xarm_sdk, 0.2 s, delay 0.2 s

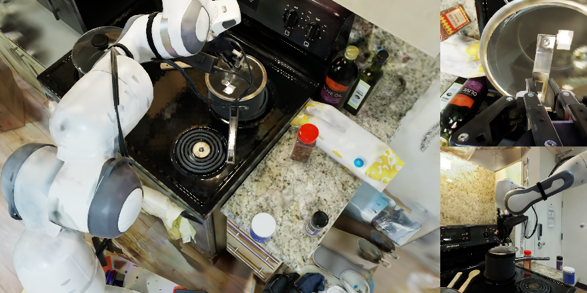R 693 -30 183, 22 -35 -91, 26 92 -29, 18. Camera 77 -267 1003, 40 19 -89, 40 -92 -1
arm.set_servo_cartesian([693.2, -29.9, 183.4, -162.2, 16.9, 169.4])
arm.set_gripper_position(173)

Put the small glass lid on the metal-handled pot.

arm.set_servo_cartesian([707.4, -26.9, 183.6, -163.5, 17.3, 170.0])
arm.set_gripper_position(0)
